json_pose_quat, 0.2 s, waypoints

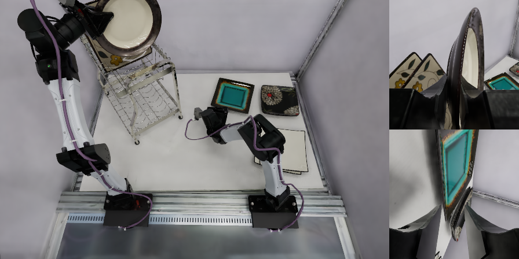R 446 -120 65, 90 -16 -40, 39 -10 92, 34. L 433 287 592, 75 -64 18, -62 -77 -17, 14. Camera -171 15 969, 49 1 -87, 2 -100 -1
{"right": {"position": [0.446, -0.120, 0.065], "rotation": [0.415, 0.649, 0.528, 0.358], "gripper": 0.034}, "left": {"position": [0.433, 0.287, 0.592], "rotation": [0.202, 0.581, -0.272, 0.740], "gripper": 0.014}}

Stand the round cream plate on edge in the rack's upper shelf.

{"right": {"position": [0.446, -0.142, 0.045], "rotation": [0.432, 0.664, 0.520, 0.320]}, "left": {"position": [0.439, 0.300, 0.585], "rotation": [0.191, 0.586, -0.279, 0.737], "gripper": 0.000}}
